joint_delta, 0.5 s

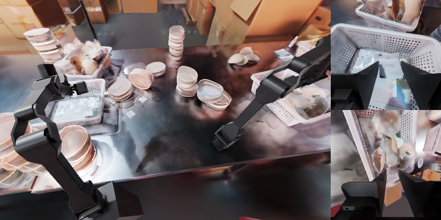R joints -86 106 111 -67 6 -71, 16 -757 234, -7 -48 -87, -27 -83 48, 27. L joints 1 118 102 -30 3 3, 560 307 149, 68 -4 -73, -6 -100 0, 47. Camera -135 72 667, 55 -26 -79, -43 -90 0

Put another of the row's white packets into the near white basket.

R500500500500500500499 L513617481566502512495
